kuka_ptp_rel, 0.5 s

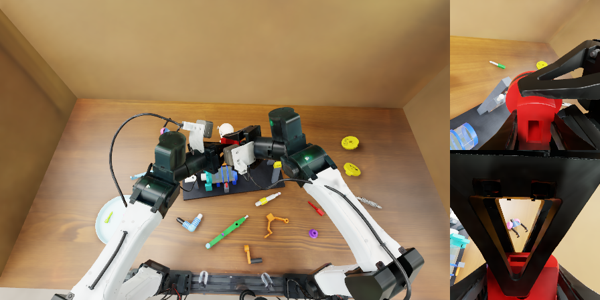R joints 28 89 89 -34 -33 -82, 343 38 332, 34 82 -47, 63 18 76, 49. L joints -17 70 64 -17 29 -23, 335 47 332, 61 -72 -33, -49 -67 56, 23. Camera 12 40 895, 49 1 -87, 3 -100 0

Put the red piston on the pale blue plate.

R: PTP_REL {A1 0.00, A2 0.00, A3 0.00, A4 0.21, A5 -0.05, A6 0.07}
R: GRIP(62.5)
L: PTP_REL {A1 -0.15, A2 -0.13, A3 -0.49, A4 0.26, A5 -0.13, A6 0.27}
L: GRIP(9.1)
